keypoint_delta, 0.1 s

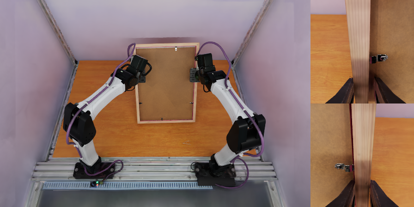R 222 722 606, 0 71 71, 100 -2 2, 15. L -95 725 603, -2 69 72, 100 0 3, 23. Camera 967, 1 86 51, 100 -1 0

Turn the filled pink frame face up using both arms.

R490473506515465529486466527 L489474506479465526524465528
